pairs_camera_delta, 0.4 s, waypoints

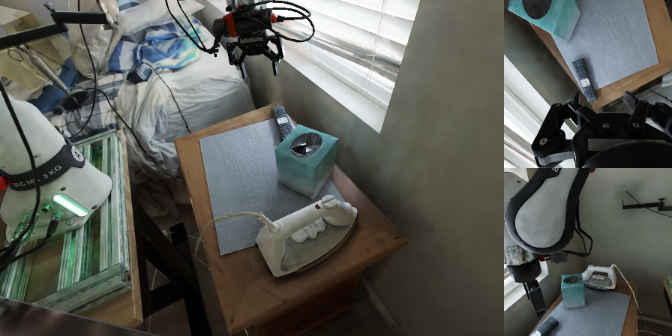R 23 -261 697, 21 69 70, -95 -1 30, 86. Camera 542, -15 -67 -73

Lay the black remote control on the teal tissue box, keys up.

position x=+83 y=+83 z=+120 rotation rx=-2.0 ry=-16.0 rz=-11.7
